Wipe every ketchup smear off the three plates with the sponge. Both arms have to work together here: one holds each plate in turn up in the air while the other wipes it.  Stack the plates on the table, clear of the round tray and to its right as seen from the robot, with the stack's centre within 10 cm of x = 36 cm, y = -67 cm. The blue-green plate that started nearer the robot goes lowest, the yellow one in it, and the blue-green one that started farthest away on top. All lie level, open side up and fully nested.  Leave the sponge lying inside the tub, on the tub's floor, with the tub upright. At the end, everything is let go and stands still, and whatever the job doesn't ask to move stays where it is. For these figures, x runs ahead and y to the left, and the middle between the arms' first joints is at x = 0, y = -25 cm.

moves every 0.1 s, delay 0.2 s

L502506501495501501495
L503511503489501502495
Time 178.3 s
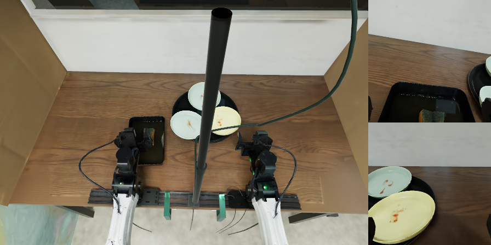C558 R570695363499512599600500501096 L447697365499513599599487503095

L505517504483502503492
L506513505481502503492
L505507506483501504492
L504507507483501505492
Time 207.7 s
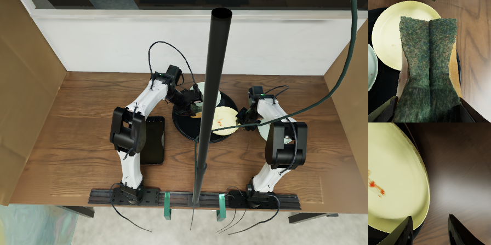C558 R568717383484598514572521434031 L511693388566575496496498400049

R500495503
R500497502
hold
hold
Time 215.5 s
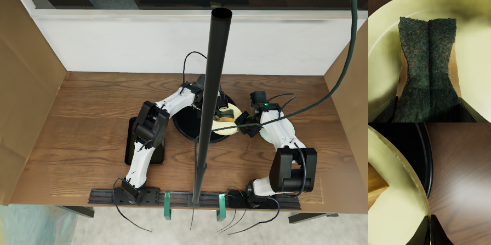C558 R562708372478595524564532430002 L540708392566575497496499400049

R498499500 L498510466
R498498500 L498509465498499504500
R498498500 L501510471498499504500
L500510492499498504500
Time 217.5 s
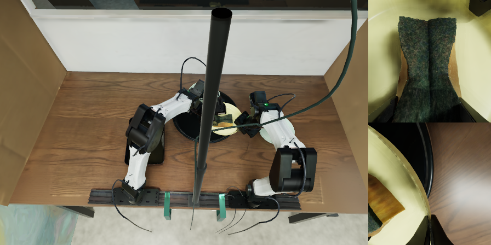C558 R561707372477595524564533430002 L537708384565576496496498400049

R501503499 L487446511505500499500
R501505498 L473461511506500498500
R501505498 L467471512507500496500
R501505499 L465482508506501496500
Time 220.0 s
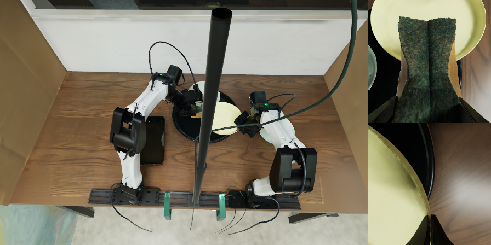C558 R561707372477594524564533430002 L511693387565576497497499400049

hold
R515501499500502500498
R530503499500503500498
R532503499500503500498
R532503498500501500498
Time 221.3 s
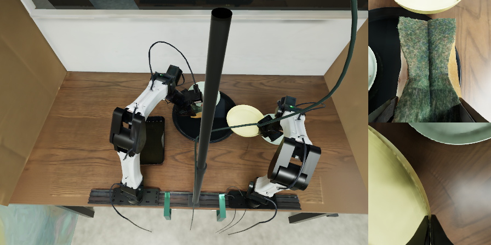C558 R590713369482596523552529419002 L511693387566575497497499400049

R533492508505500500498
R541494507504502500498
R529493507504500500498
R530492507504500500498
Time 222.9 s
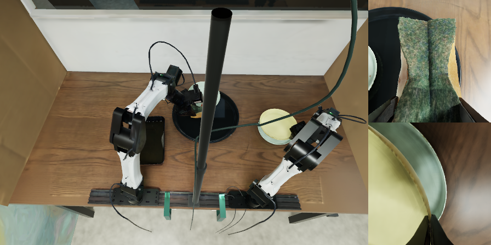C558 R628723369488595528541530414002 L511693387566575497497499400049

R499511499
R500510500
R499509500
R499509500
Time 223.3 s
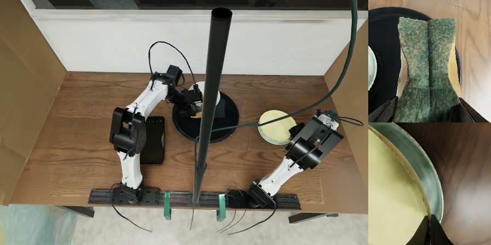C558 R628727369488595527541530414002 L511693387566575497497499400049

R499509500
R499507501
R499504500
hold
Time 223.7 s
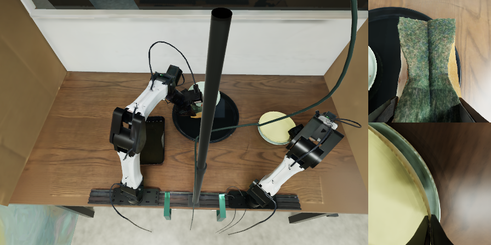C558 R629729369487595527541530414002 L511693387566575497497499400049

hold
hold
hold
R498500501
R498500501
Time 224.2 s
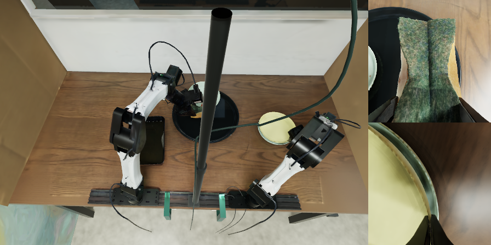C558 R629730369487595528542531414002 L511693387566575497497499400049

hold
hold
hold
hold
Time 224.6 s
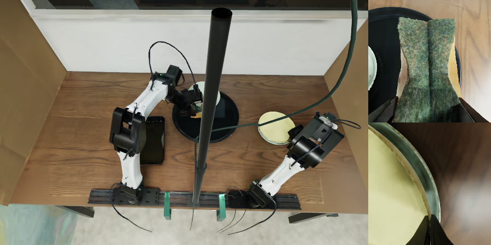C558 R628730369486595529542532415002 L511693387566575497497499400049

hold
R500500500500501500526
R500500500500501500526
R500500500499501500517
hold
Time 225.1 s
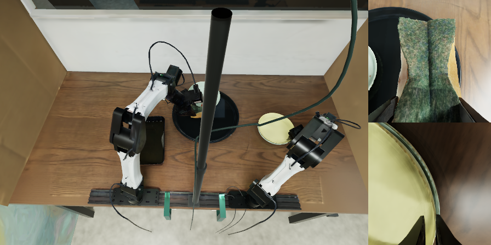C558 R628730370486595529542532415027 L511693387566575497497499400049

hold
hold
R500484500
R500469500
R491456515502495498506
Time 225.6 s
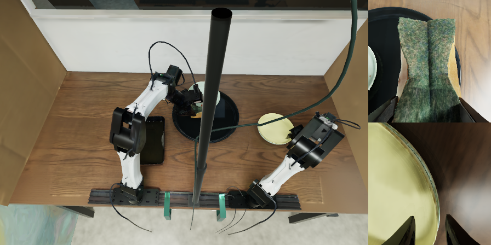C558 R627730369484595528541532415027 L511693387566575497497499400049

R484448532506490494506
R475458540508487493500
R471472539507487494500
R470484534506488496500
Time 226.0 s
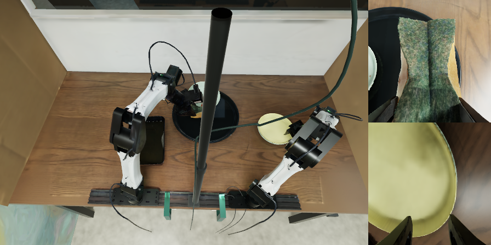C558 R620720375481595526550532419032 L511693387566575497497499400049

R481486525505492497500
R481487528505492497500
R479487532506491497500
R472490538506488497500
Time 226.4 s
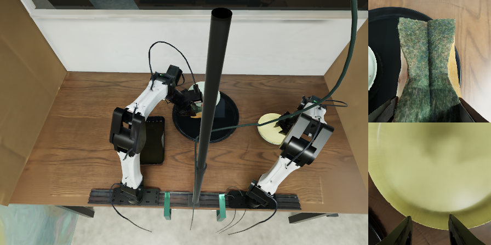C558 R611719382479595525559532426032 L511693387566575497497499400049

R480493529505491498500
R479494528504491499500
R476493531505490499500
R470493537505488499500
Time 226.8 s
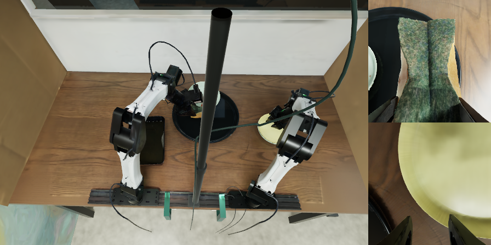C558 R604719389478594525566533433032 L511693387566575497497499400049

R477493529505491499500
R477493529505491499500
R475493531505490499500
R469493537505488499500
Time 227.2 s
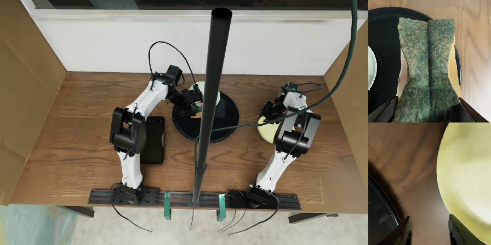C558 R594719398475594523574534442032 L511693387566575497497499400049

R476494528505491499500
R476494527504491499500
R473493530505489499500
R467494535505487499500
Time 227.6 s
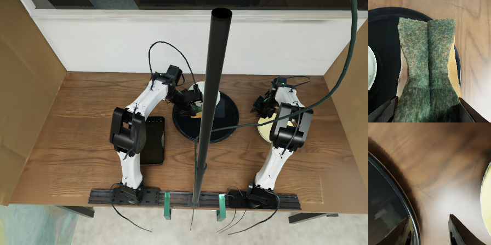C558 R587720405473594523579535449032 L511693387566575497497499400049

R474495525503489499500
R475494525504489499500
R472494528504488499500
R466494533505486499500
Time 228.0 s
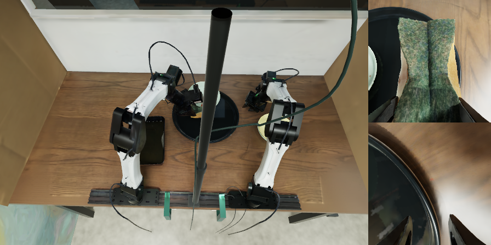C558 R579720413472593522584535458032 L511693387566575497497499400049

R472495524504488499500
R473495524504488500500
R472494527504487500500
R468495531505486500500
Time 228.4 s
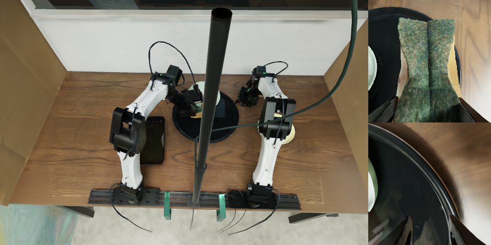C558 R570721421470593520588535468032 L511693387566575497497499400049

R471496524504488500500
R474495520504489500500
R479494519504490500500
R480494519505491500500
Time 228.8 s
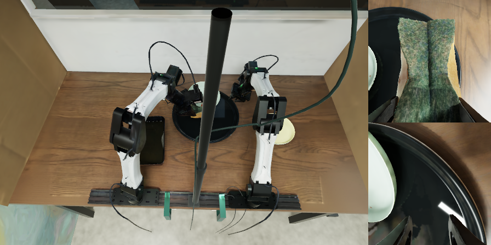C558 R562721428468593518591535478032 L511693387566575497497499400049

R481495516504491500500
R483495512503492500500
R485495511503493500500
R486495510503494500500
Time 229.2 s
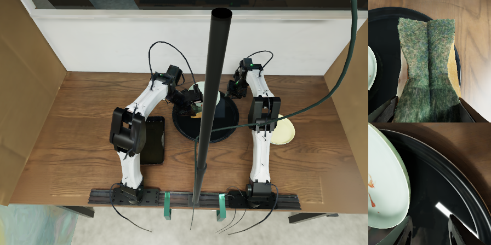C558 R557721433468593517593535485032 L511693387566575497497499400049

R486495509503494500500
R487496509503494500500
R487496509503494500500
R489496507503495500500
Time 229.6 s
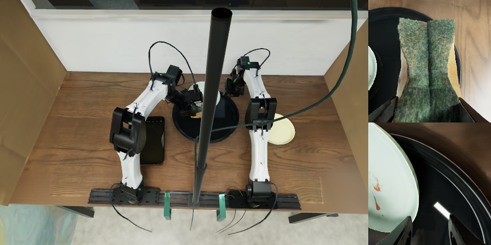C558 R555721435467593516593535488032 L511693387566575497497499400049

R491496505503496501500
R493495502503497501500
R493495502503497501500
R494495501502497500500
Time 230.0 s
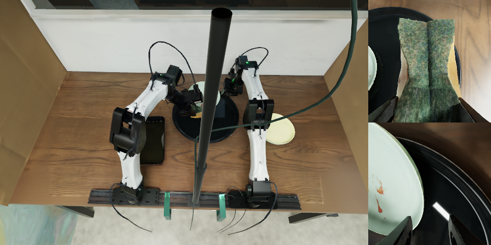C558 R554722437467593516593535490032 L511693387566575497497499400049

R494493500502497500500
R494492501502497500500
R496493502502498501500
R498493503
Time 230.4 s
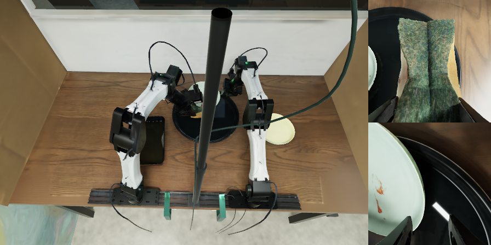C558 R553721436467593516593535492032 L511693387566575497497499400049

R500498501
hold
R501502500
hold
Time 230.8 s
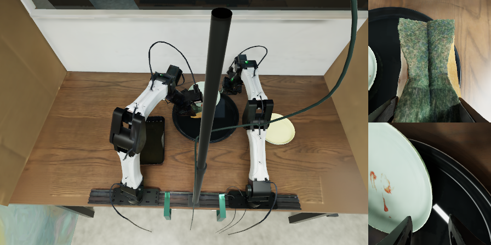C558 R552720437466592517593536493032 L511693387566575497497499400049

R501502500
R501503500
R501503500
R501503500
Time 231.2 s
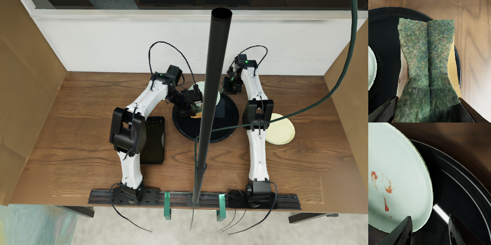C558 R552719437466592518593536494032 L511693387566575497497499400049

R501503500
R500502499
hold
hold
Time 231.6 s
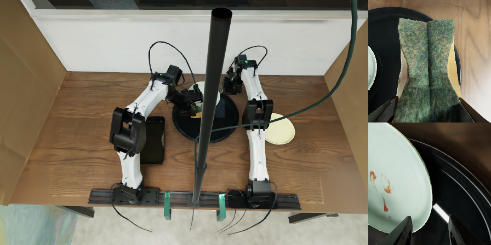C558 R552720437466592517593536493032 L511693387566575497497499400049

R495511502501500500500
R490521505502500500500
R488524502
R487516501
R488513502
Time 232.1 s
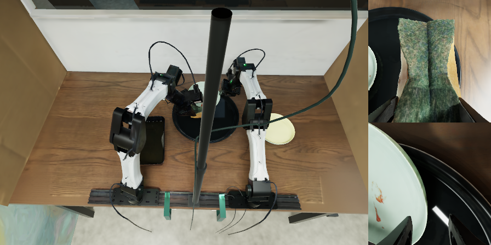C558 R551727439465592518593536495032 L511693387566575497497499400049

R491516502
R494516499
R497515496497502499500
R498512496497502499500
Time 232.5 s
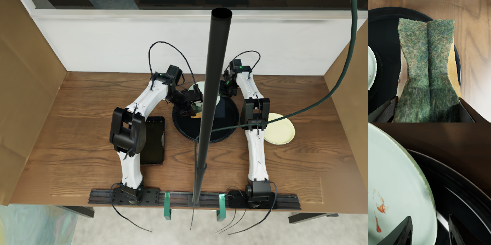C558 R548729441465591521593537496032 L511693387566575497497499400049

R499509497
R499507498
R499508497
R499507498499501499467
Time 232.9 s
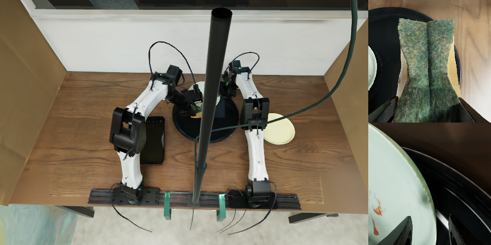C558 R548730440465591520593537495032 L511693387566575497497499400049

R500505498499501499467
R501500500500501499489
hold
hold
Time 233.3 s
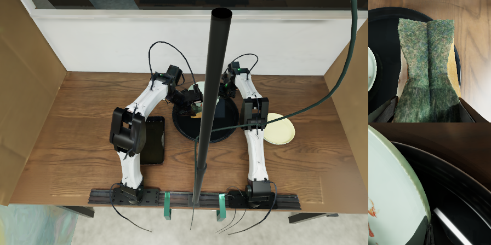C558 R547732440465592519593537494003 L511693387566575497497499400049

hold
R500479500499505500497
R501458499498509500497
R505446486499514500497
R507443476502517502497
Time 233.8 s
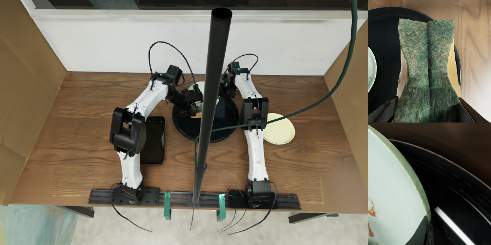C558 R547730437467593515593534488003 L511693387566575497497499400049

R509453460500517502497
R509454461502515502497
R509463463503514502497
R508474472502510502497
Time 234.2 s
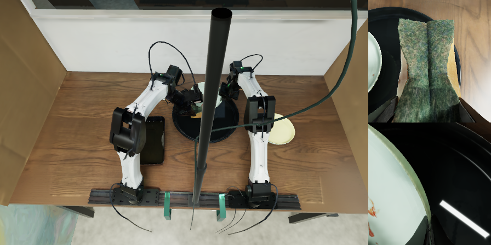C558 R550720424471594518590534471003 L511693387566575497497499400049

R508478472501510502497
R509478470501510502497
R511475463501511502497
R508473475504509502497
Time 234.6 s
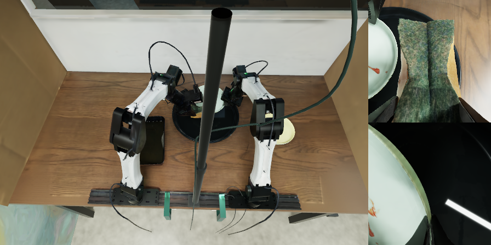C558 R552719414472595517586532461003 L511693387566575497497499400049

R509473475504509502497
R510477471503510502497
R513478464501512502497
R511478476503510502497
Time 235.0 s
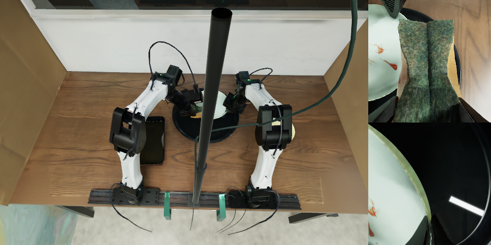C558 R554716400474595518582531452003 L511693387566575497497499400049

R511479476503510502497
R511481471503511502497
R513482465502512502497
R511481475503510502497
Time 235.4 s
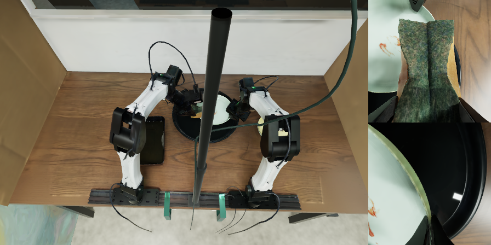C558 R556714390475595518577531444003 L511693387566575497497499400049

R510483480503509501497
R509486481502508501497
R508487480501507501497
R508487483501506501497
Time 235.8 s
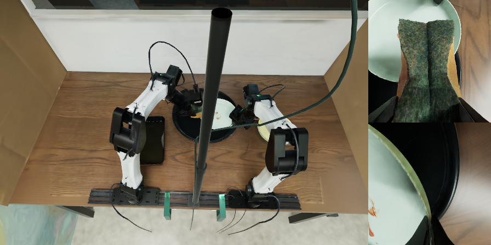C558 R558711380476595521570532436003 L511693387566575497497499400049

R507488486502505501497
R506489489502504501497
R506489490502503501497
R505490491502503501497
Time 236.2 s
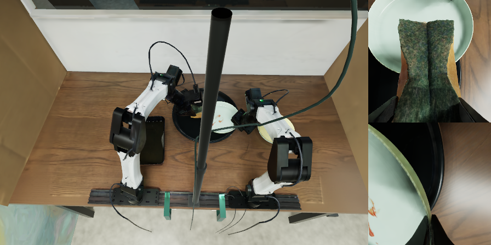C558 R559710376477595521567531433003 L511693387566575497497499400049

R505490491501503501497
R505490491501503501497
R505490494502502501497
R504491496
